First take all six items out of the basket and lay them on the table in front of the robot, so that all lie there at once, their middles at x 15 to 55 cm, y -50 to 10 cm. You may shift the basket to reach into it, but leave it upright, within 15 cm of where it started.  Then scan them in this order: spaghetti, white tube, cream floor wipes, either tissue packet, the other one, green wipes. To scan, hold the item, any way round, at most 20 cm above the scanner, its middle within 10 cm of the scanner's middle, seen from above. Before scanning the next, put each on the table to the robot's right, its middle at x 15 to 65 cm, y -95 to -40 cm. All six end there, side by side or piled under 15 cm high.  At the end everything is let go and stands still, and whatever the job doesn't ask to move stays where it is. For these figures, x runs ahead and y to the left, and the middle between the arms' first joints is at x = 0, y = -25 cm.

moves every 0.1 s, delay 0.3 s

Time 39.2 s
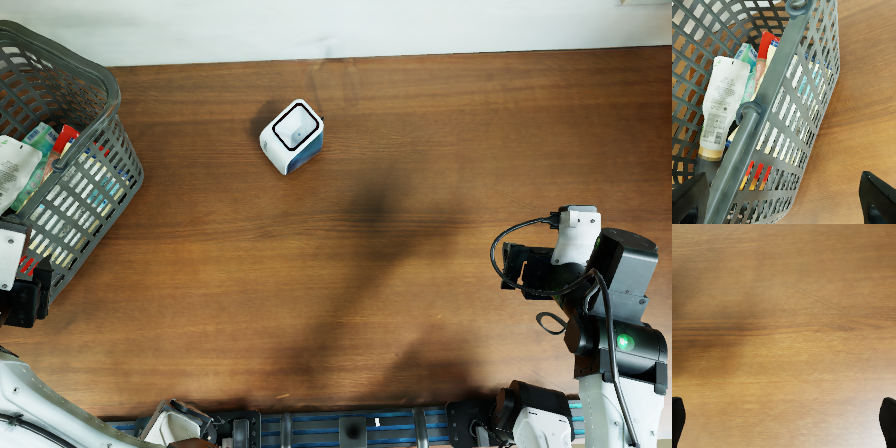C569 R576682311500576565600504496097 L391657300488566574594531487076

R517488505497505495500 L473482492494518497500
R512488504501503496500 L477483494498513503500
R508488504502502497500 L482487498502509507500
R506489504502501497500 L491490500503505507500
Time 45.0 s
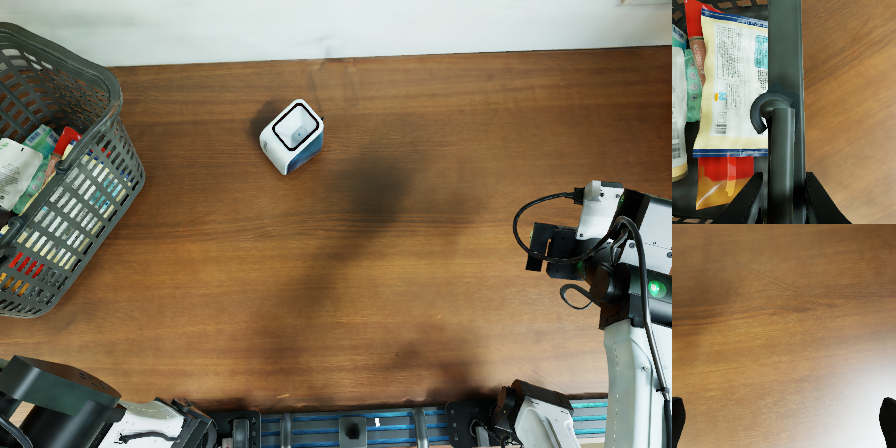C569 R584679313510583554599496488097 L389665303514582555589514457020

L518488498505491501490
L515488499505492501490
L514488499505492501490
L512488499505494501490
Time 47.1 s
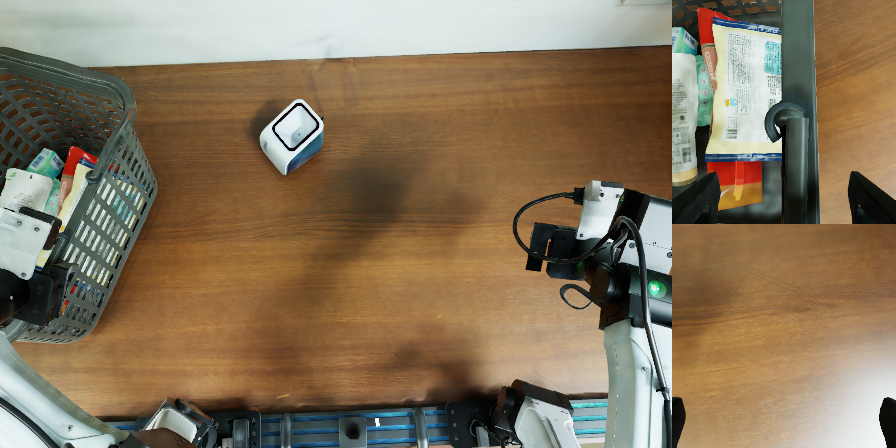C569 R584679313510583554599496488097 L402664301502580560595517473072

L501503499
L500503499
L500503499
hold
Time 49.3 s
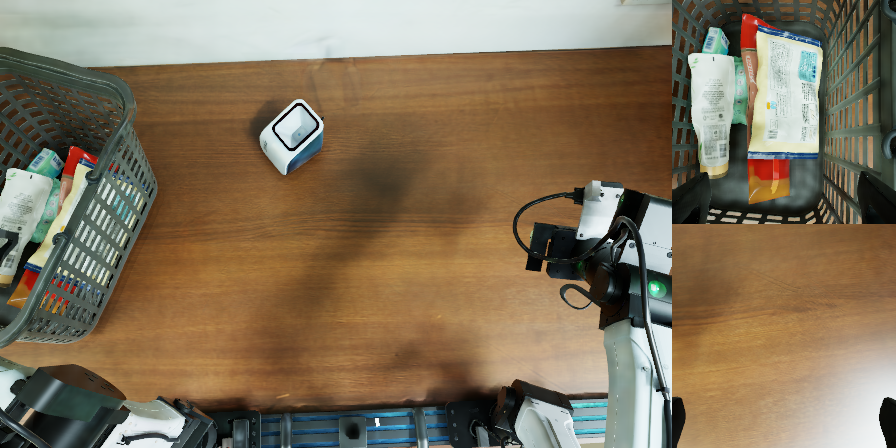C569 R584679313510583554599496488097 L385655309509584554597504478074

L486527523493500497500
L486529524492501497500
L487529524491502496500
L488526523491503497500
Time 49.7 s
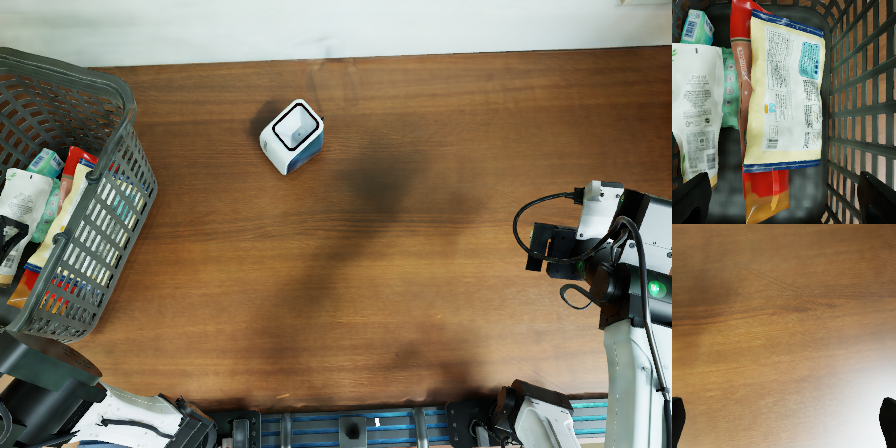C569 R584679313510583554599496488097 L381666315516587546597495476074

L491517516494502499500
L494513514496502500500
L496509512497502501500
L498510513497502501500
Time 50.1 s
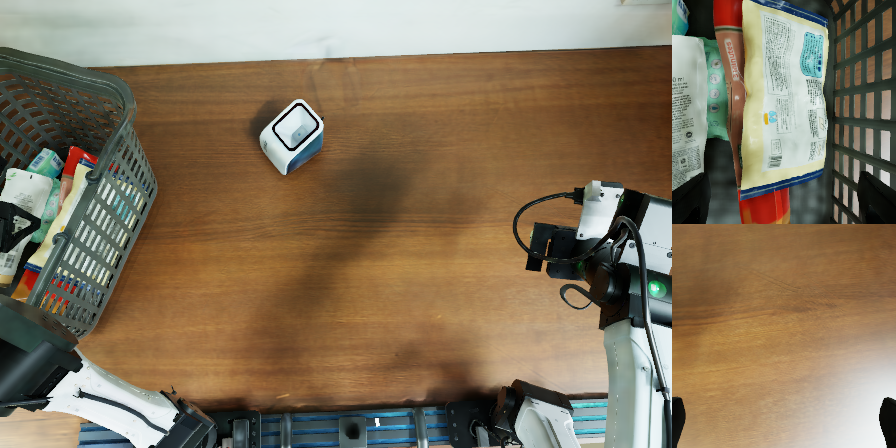C569 R584679313510583554599496488097 L378678322526590536595484473074

L498510512497502501500
L498507510497501501500
L497504509
L497503509498501502500
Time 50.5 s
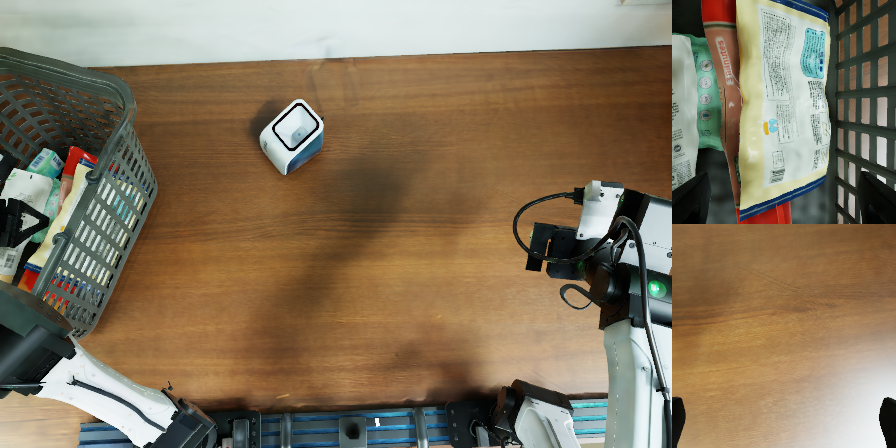C569 R584679313510583554599496488097 L379683325530590532594479472074

L497503509
L497505509498501502500
L497504509
L496502508
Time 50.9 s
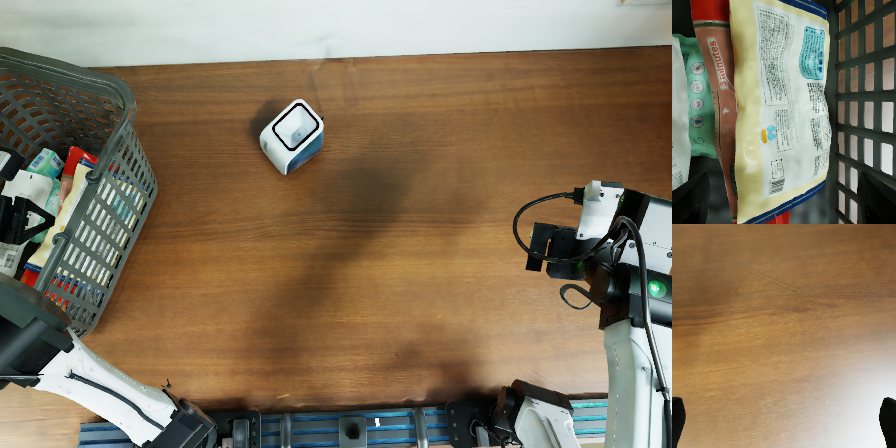C569 R584679313510583554599496488097 L379686326532590530593477471074

L496498506499500503500
L495496506500500503500
L495496506500500503500
L496497505500500503500
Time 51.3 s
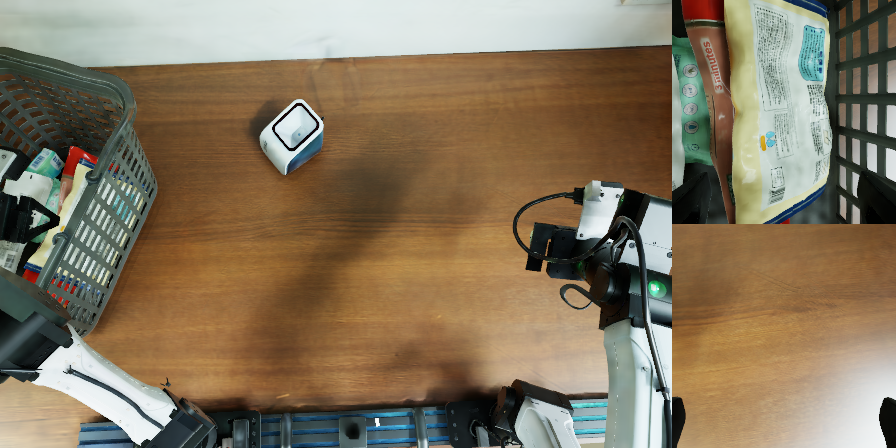C569 R584679313510583554599496488097 L379687326533590529592475471074

L498498504
L498499502
L498499501
hold
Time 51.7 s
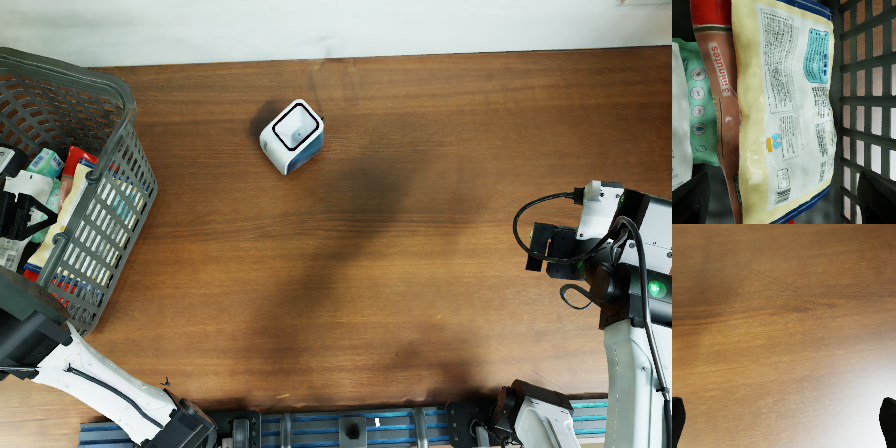C569 R584679313510583554599496488097 L379687328531591529593477471074

hold
hold
hold
L504514503
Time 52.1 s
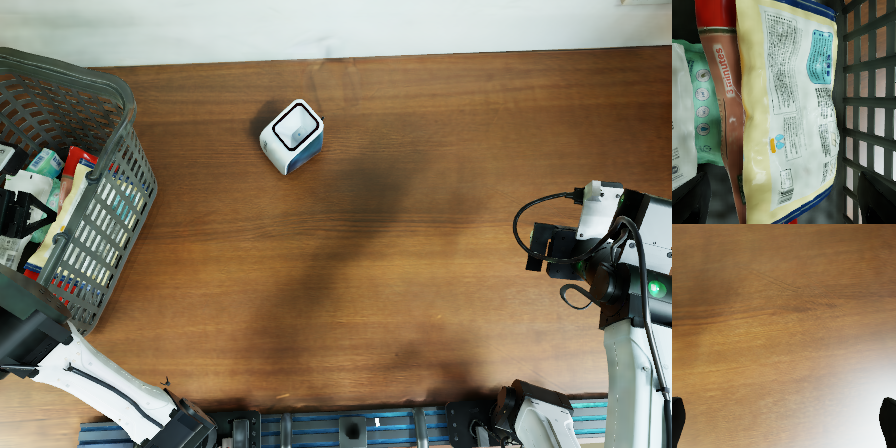C569 R584679313510583554599496488097 L378687328530591529593478471074

L507528507500499500500
L511533505
L516532504
L515531505500498500500
L514525503
L515519502
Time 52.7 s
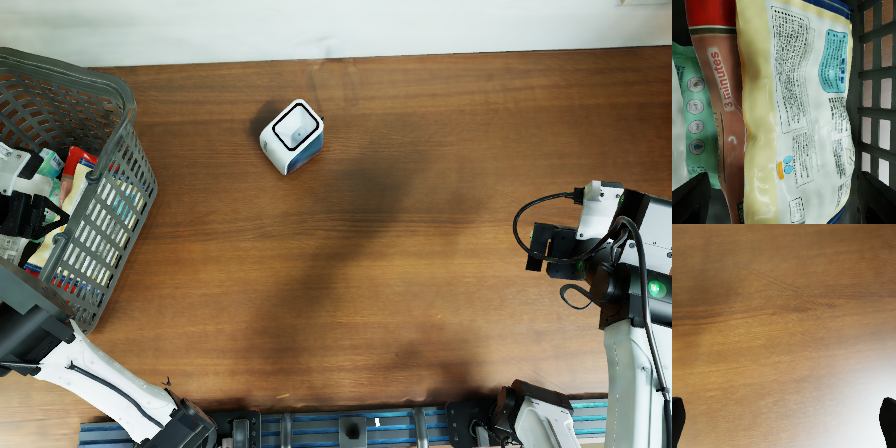C569 R584679313510583554599496488097 L380699332530591528593478471074

L512515504
L510508502
L510504499
L515499496500500499496
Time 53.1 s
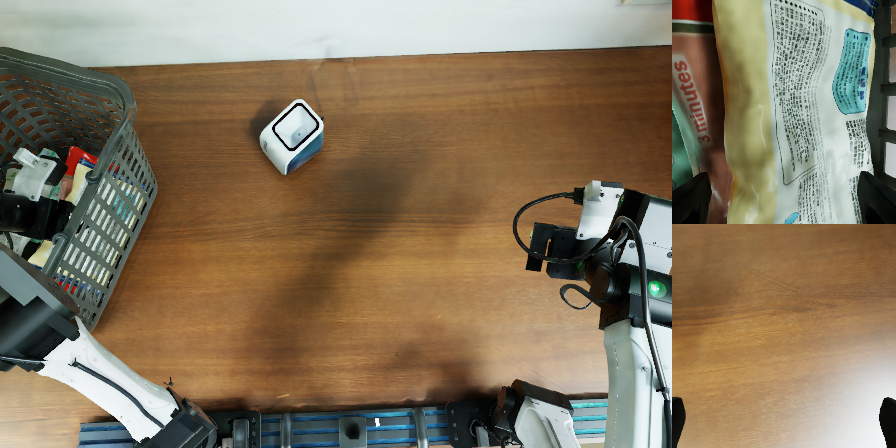C569 R584679313510583554599496488097 L382708333530591529594478473074

L522496493
L527487491500501499490
L530480491499501498492
L528477491500501498488
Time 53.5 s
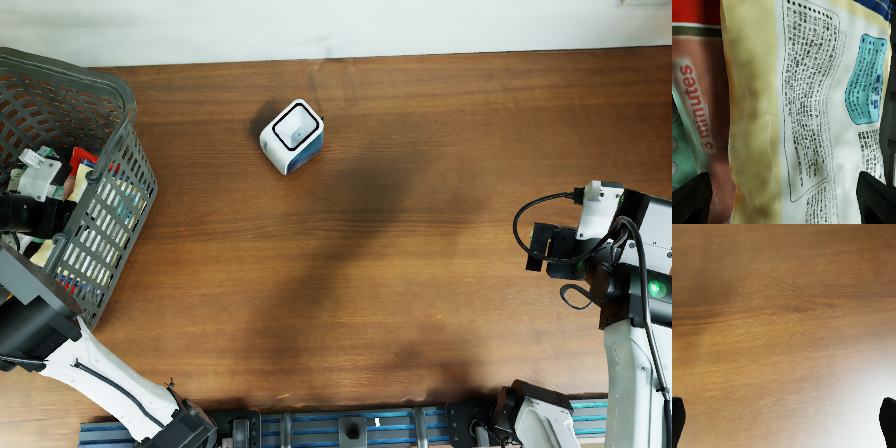C569 R584679313510583554599496488097 L383709334528591530594480474071

L531474491500500497491
L533478490500501496488
L534484490500501496492
L529505492500501495493
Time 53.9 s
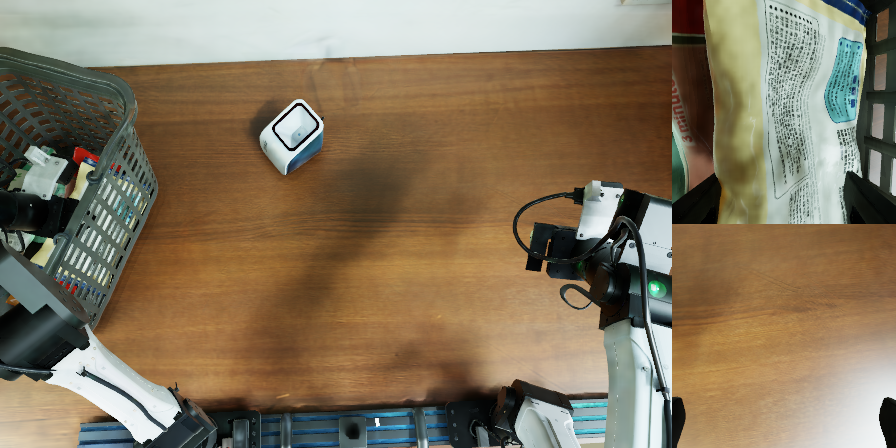C569 R584679313510583554599496488097 L387703333526592529595482473056

L524521493500501495500
L517519494500500496500
L513508495500500496500
L511501497501500497500
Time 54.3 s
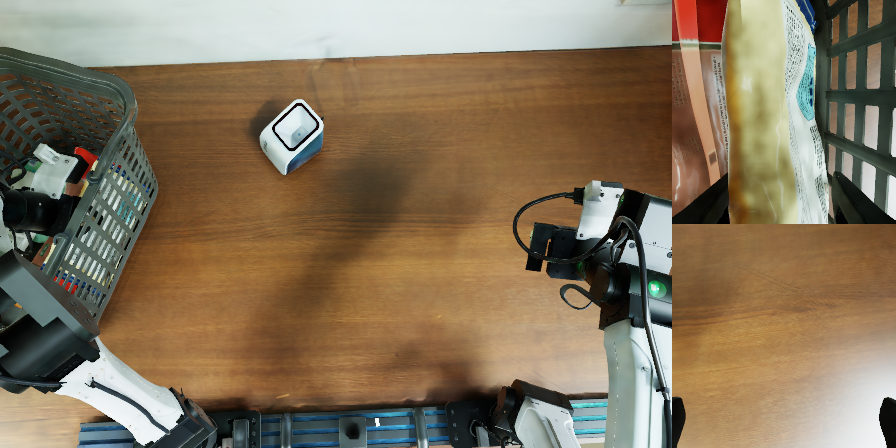C569 R584679313510583554599496488097 L393703331527592528594481473046

L511499497
L511500497
L510499497501501498500
L509497498502501498460
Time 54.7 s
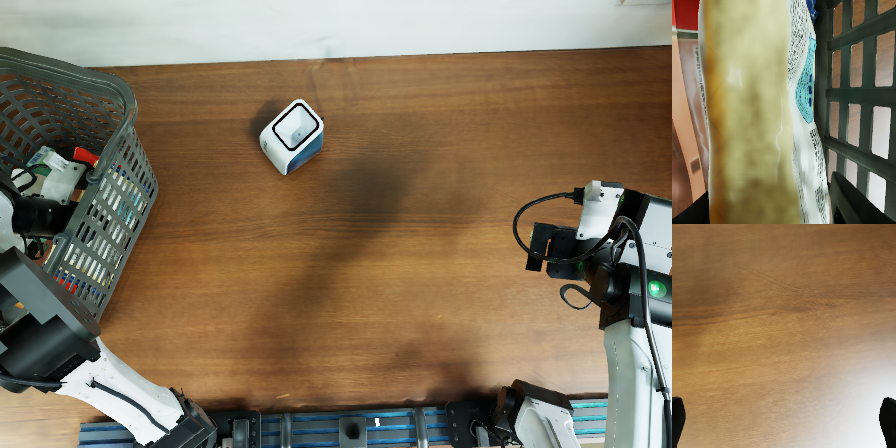C569 R584679313510583554599496488097 L394705330528592528594480474046

L507496499502501499460
L507497499501501498469
L506497501501501498472
L505497501501501498472
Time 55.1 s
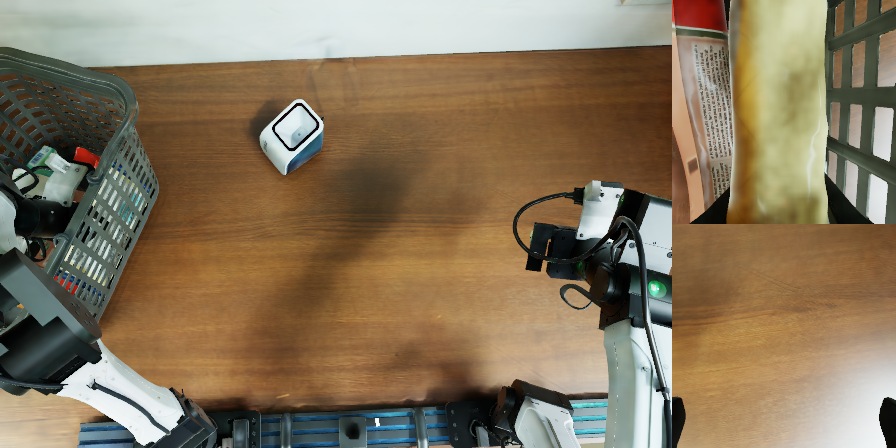C569 R584679313510583554599496488097 L395706330527592528595480474029

L504497501501501498472
L503488500
L501480499
L495465501502500501490
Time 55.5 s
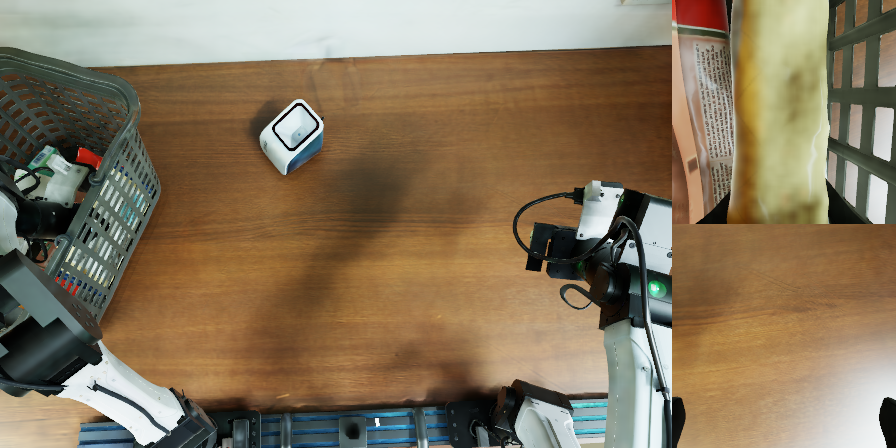C569 R584679313510583554599496488097 L396706330528592528594479474028

L485451507505499504490
L474434513509498508490
L467424515511497512490
L464419513513494515490
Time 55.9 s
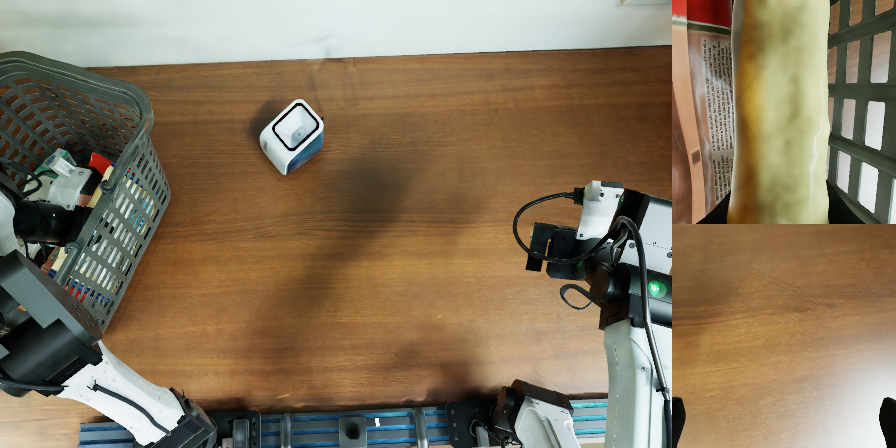C569 R584679313510583554599496488097 L399700327535591523592472474028

L466419509513492517490
L469419503514489518490
L471417500515487519490
L476416496516484520490
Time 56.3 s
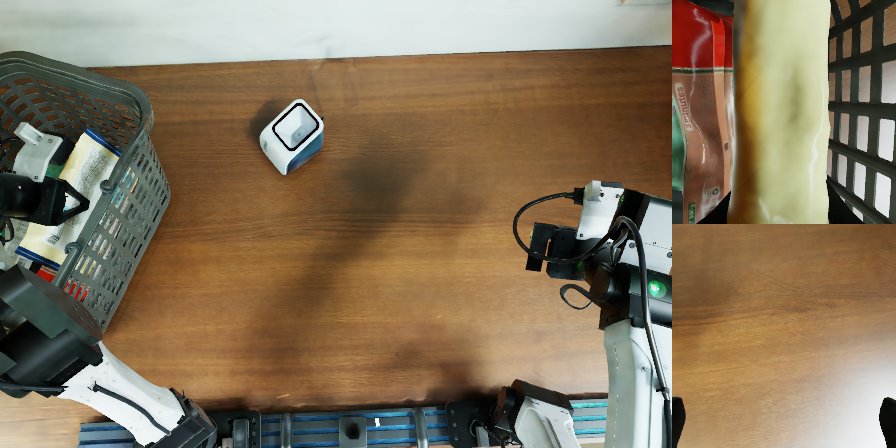C569 R584679313510583554599496488097 L396675331528590533594481472028

L479416494517482521490
L486417492517481521490
L491417492517480520490
L501420492517479519490
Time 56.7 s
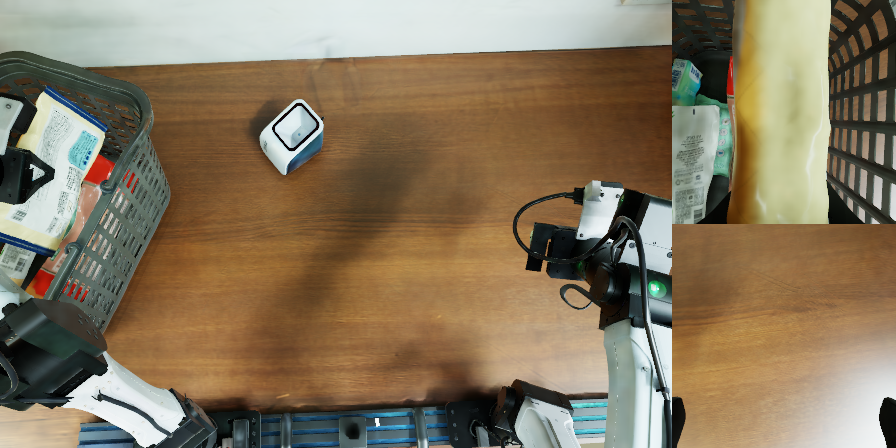C569 R584679313510583554599496488097 L394654332514586548597497478028

L508423491517479517490
L504444492512482513490
L494462493508484510490
L486480495503486507490
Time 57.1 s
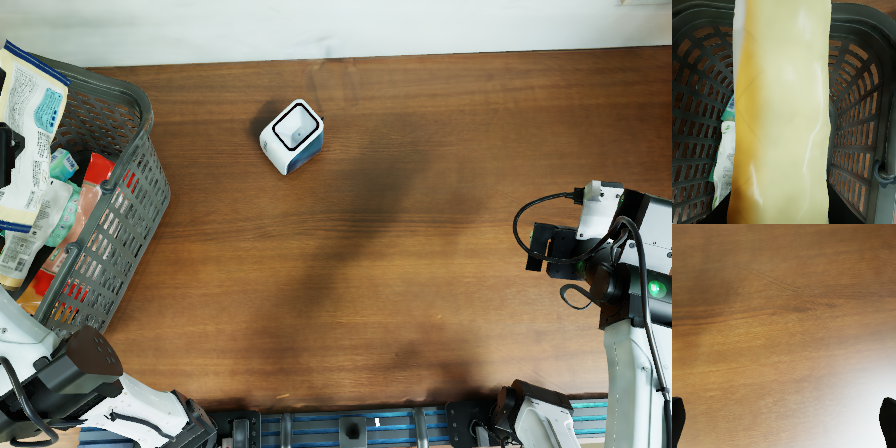C569 R584679313510583554599496488097 L402629330494576564598515491028

L484487497501488506490
L485486499502489507490
L486488501502490507490
L484491501502491507490
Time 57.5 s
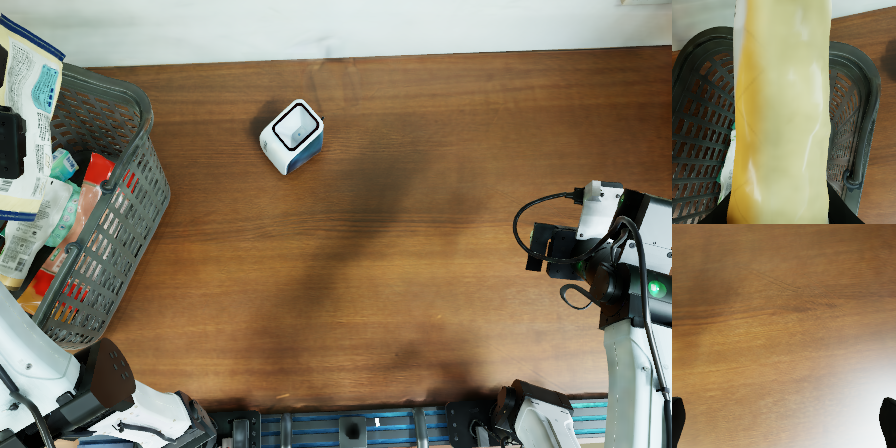C569 R584679313510583554599496488097 L405623328490574566599517496028

L481490500502491507490
L480490500502491507490
L480490500502491507490
L480490500503491507490
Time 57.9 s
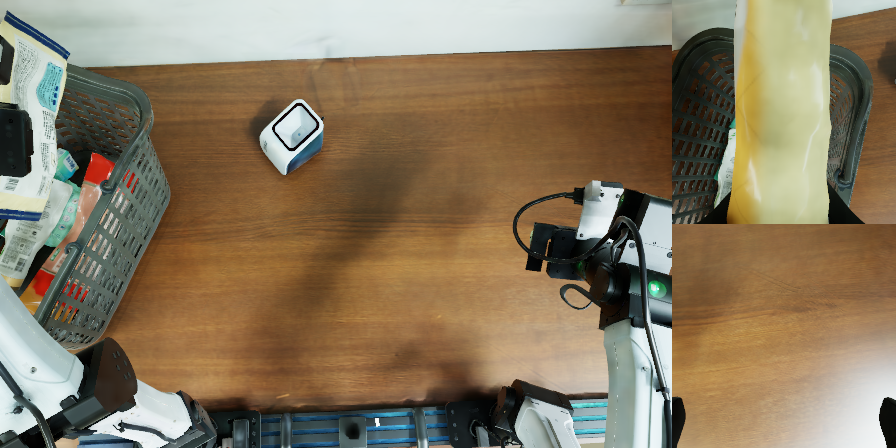C569 R584679313510583554599496488097 L407623329489575566599517497028

L479490500503492507490
L482491500502493506490
L486494499501494505490
L490498500500496503490
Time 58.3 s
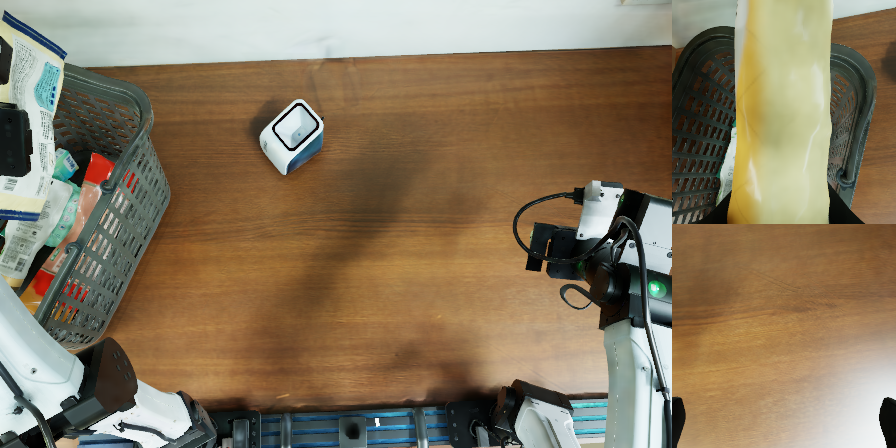C569 R584679313510583554599496488097 L405621329485573566598520500028

L492503501499497501490
L495503502
L496503502
L498503501
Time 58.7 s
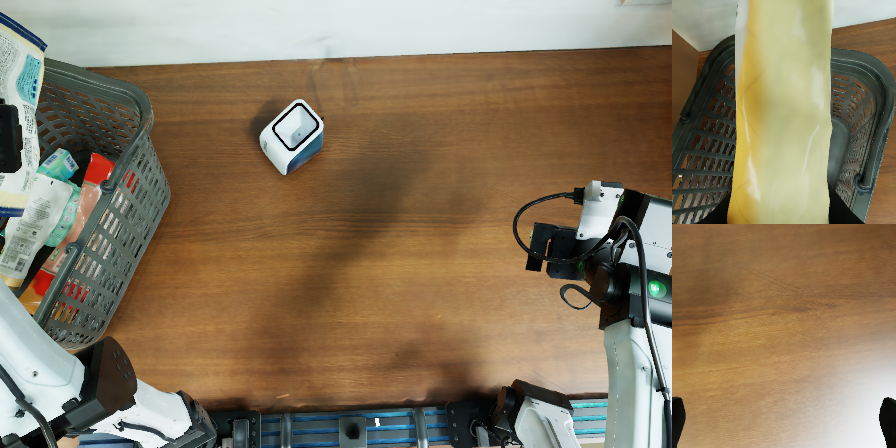C569 R584679313510583554599496488097 L403620328480572567597523504028

L499502500
L501502500
L501502500
L501502500
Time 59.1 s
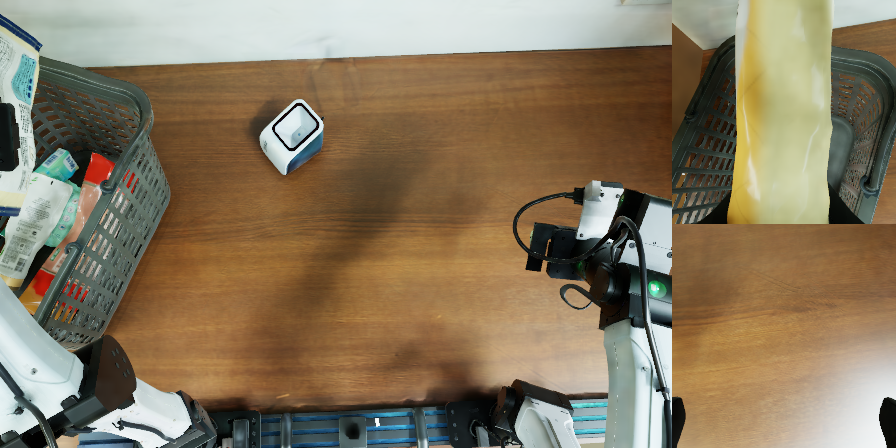C569 R584679313510583554599496488097 L402620329479572566597523505027

L501502500
L501502500
L501502500
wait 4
L513497503502501498490
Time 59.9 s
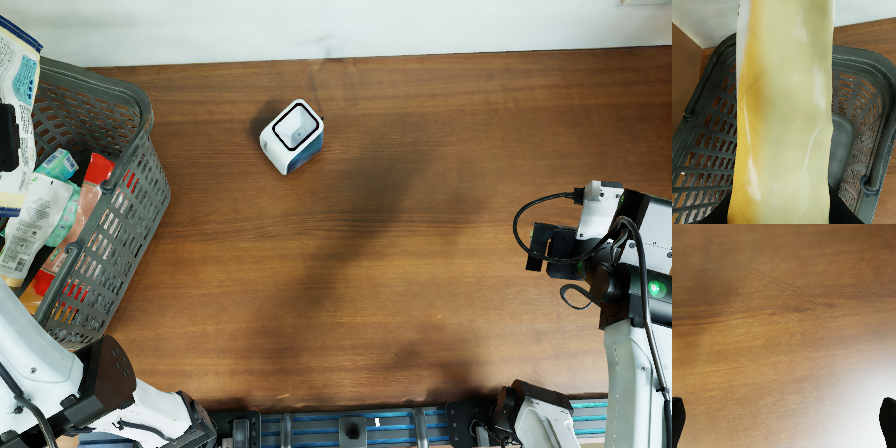C569 R584679313510583554599496488097 L402620329480572566597523505027

L526494505504501497490
L538492506505500495490
L547489503506500494490
L547485499506498493490
L545491498505496492490
L543498499504496491490
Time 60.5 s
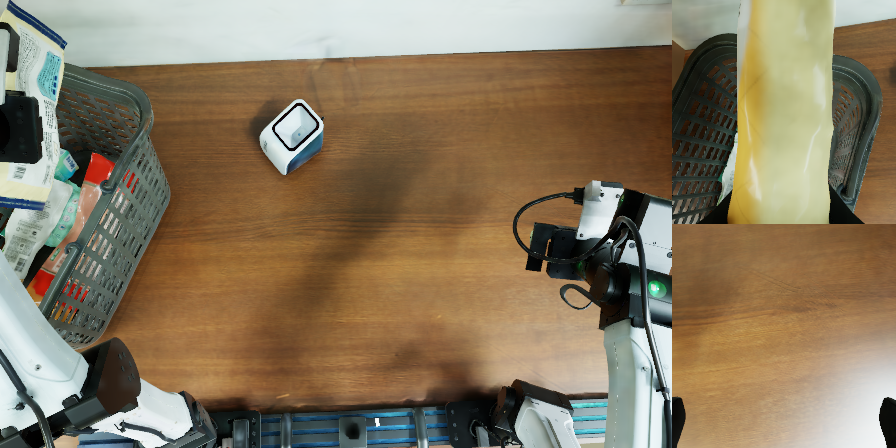C569 R584679313510583554599496488097 L414622333487573567599516502027

L541503500502496491490
L539506500502496491490
L538508500502496490490
L538509499501496490490
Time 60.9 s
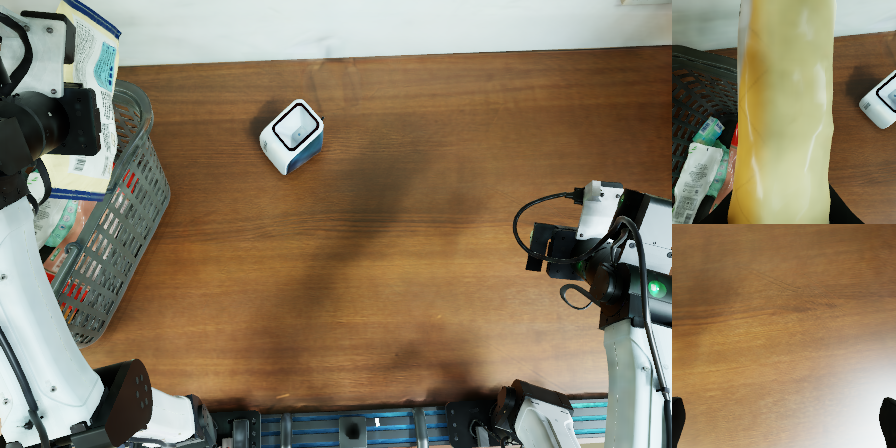C569 R584679313510583554599496488097 L429624335495573568600506501027

L537510498501496490490
L537510499501496490490
L536511499501496490490
L536512500501497489490
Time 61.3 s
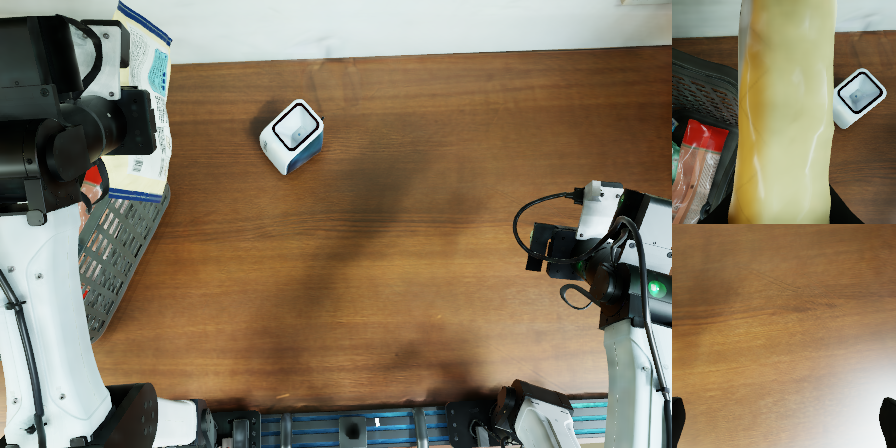C569 R584679313510583554599496488097 L442630338503574567600495501027

L536512500501497489490
L535513499501497489490
L536512499501498489490
L536512498500498489490
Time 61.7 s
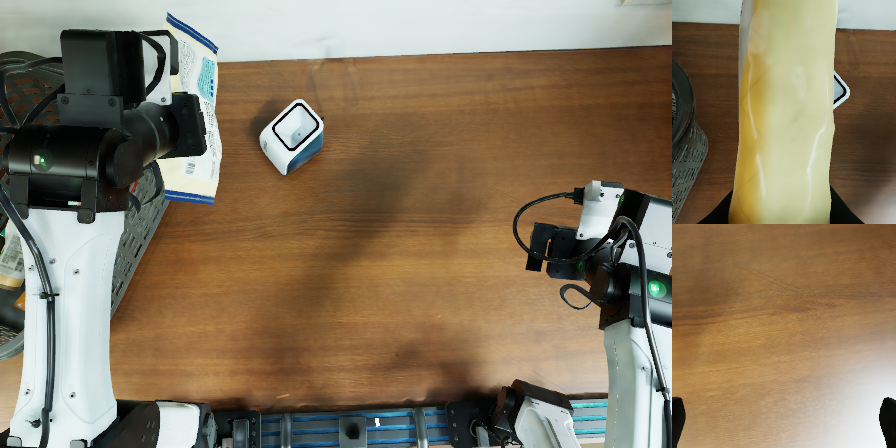C569 R584679313510583554599496488097 L453637340509575566599486502027

L536512499500498489490
L537512500500498488490
L537513500500499488490
L537514500499499488490
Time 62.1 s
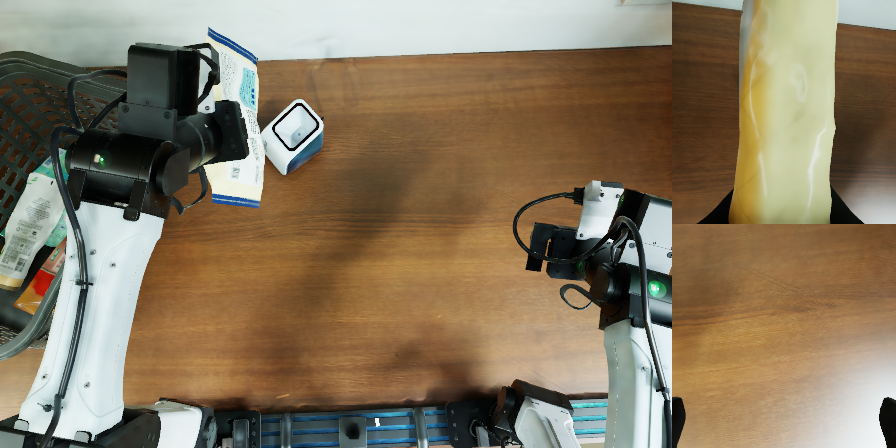C569 R584679313510583554599496488097 L465645342517574564597475503027

L538516500499500488490
L539518501498500487490
L539520501497501488490
L540523502496501488490
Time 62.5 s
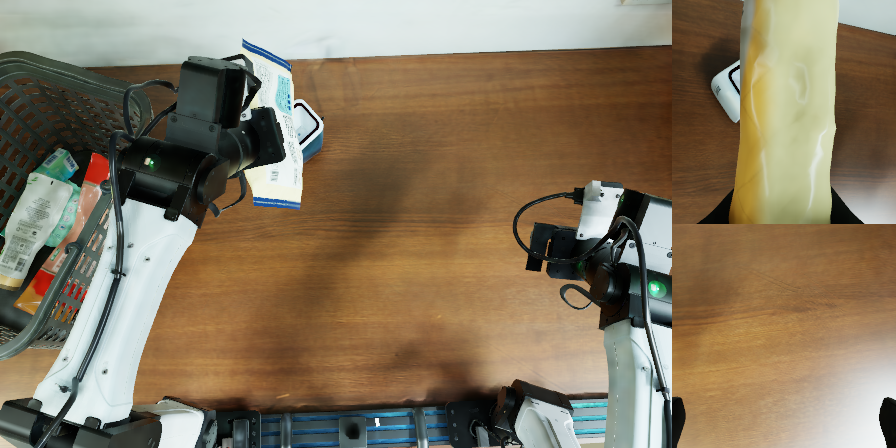C569 R584679313510583554599496488097 L478652344526572565593463504027

L541525504496501488490
L541527503496501488490
L541527503495502488490
L541526502495502488490
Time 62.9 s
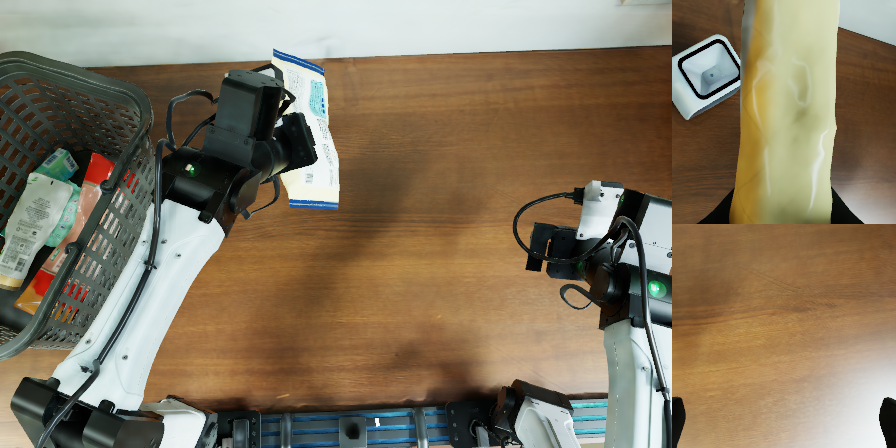C569 R584679313510583554599496488097 L489659347536568564587451503027

L541526503495502489490
L541527502495502489490
L541527502495502489490
L540528502495502489490
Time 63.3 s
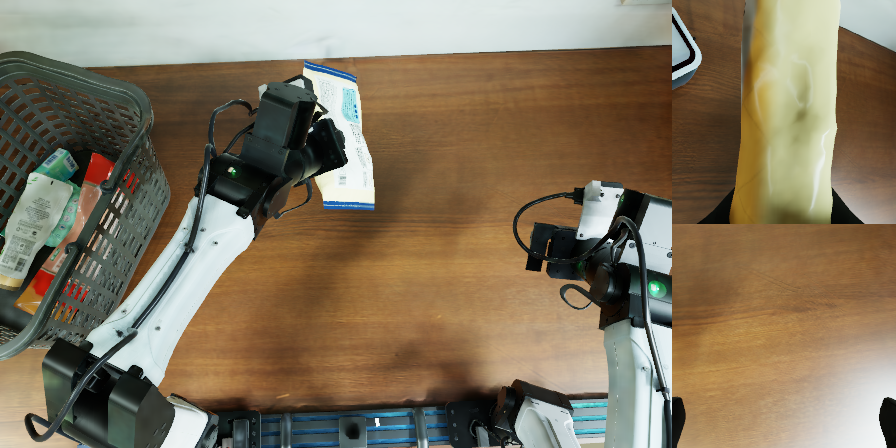C569 R584679313510583554599496488097 L500667349543565562582442504027

L540528502495502489490
L540529501495502489490
L539529500495503489490
L539529500495503489490
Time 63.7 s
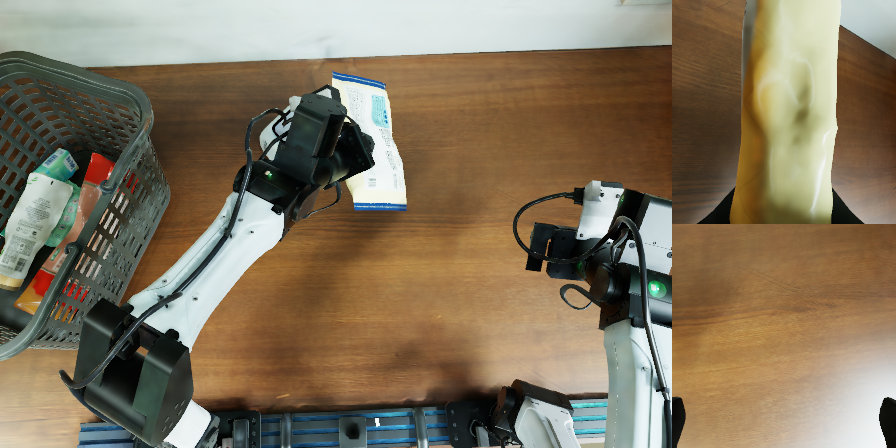C569 R584679313510583554599496488097 L513677353553560560573432504027

L538530501495503489490
L538531500495503489490
L536533500495503489490
L535535499495503490490
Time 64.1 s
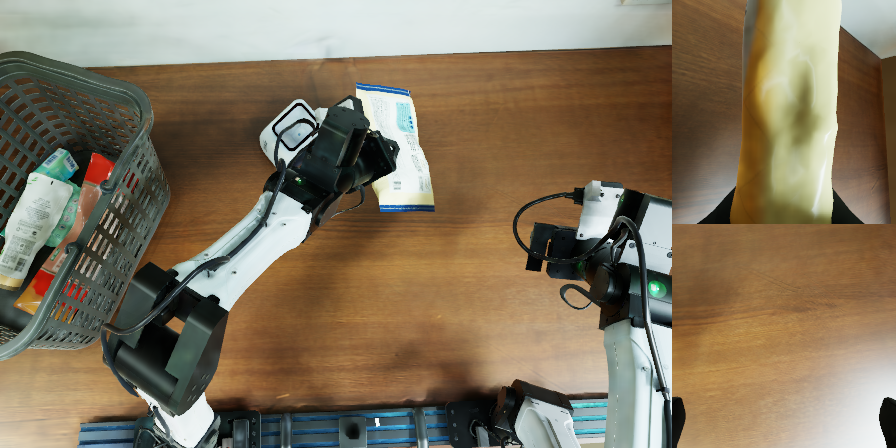C569 R584679313510583554599496488097 L524686356561554558564423504027

L534535499495503490490
L531538499495503491490
L528539499495503491490
L526539500496503491490
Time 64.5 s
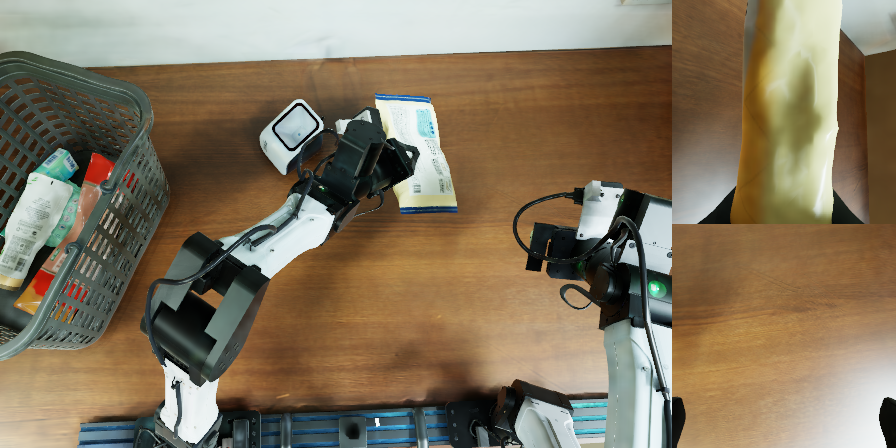C569 R584679313510583554599496488097 L533697359567548556555417506027

L520536499496503492490
L515532498497503494490
L512524498498503495490
L510518499499503496490
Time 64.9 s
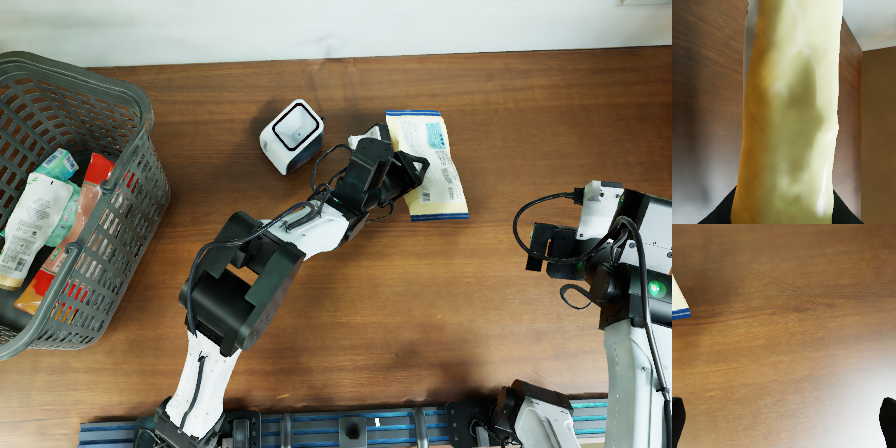C569 R584679313510583554599496488097 L538712360571544554548413508027

L509510498500502497490
L508508498
L507505499
L506508499
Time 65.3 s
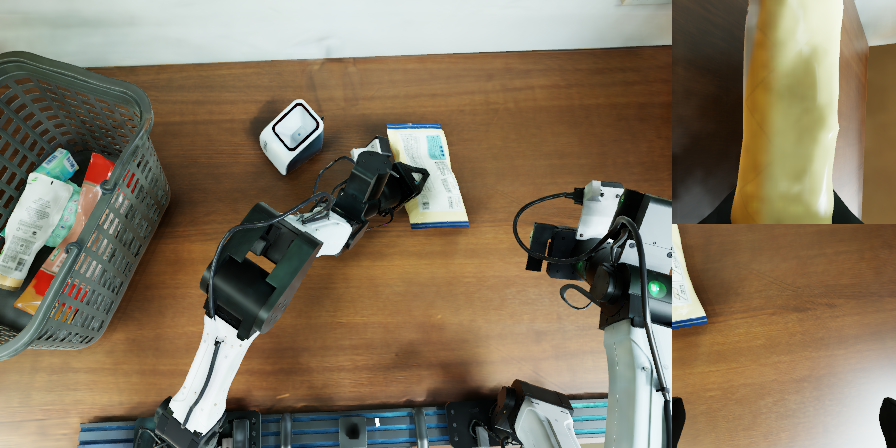C569 R584679313510583554599496488097 L539719360573543553546412510027

L506510498
L506510498
L506508498
L506509498
